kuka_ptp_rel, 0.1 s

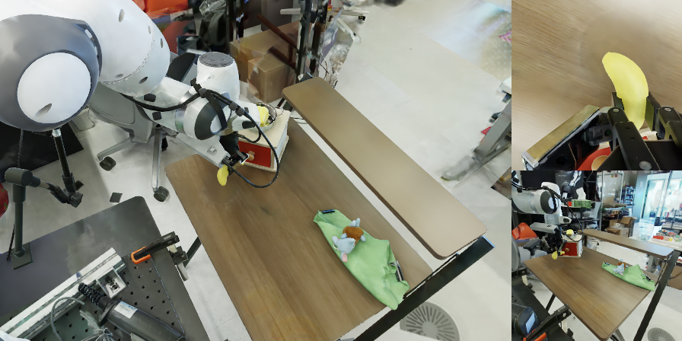R joints 23 44 5 -106 -8 150 8, 558 295 54, 0 0 -100, -42 91 0, 26. Camera 336 -286 807, 30 55 -78, 88 -47 0

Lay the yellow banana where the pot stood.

PTP_REL {A1 0.37, A2 1.14, A3 0.00, A4 1.09, A5 -0.08, A6 0.04, A7 0.29}
GRIP(0.1)
